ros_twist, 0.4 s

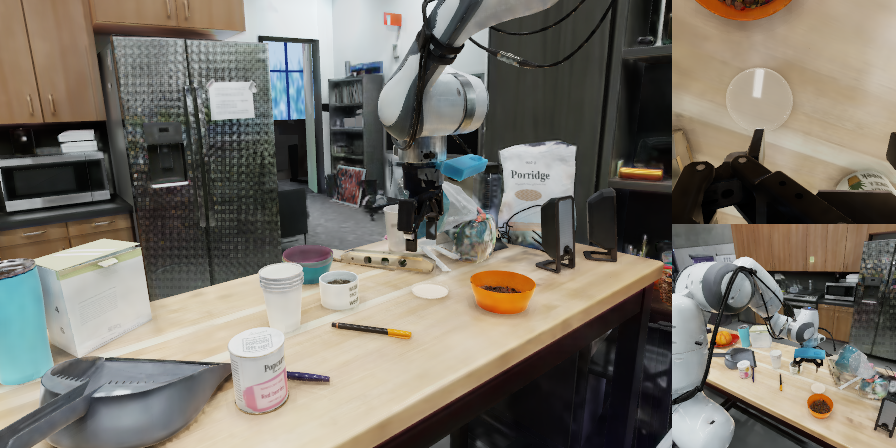R 529 -127 120, 0 0 -100, -27 96 0, 88. Camera -26 522 390, 76 -60 -25, -63 -78 -4

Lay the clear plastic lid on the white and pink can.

twist: {linear: {x: 0.022, y: -0.062, z: -0.068}, angular: {x: 0.00, y: 0.01, z: 0.00}}
gripper: {position: 0.088}
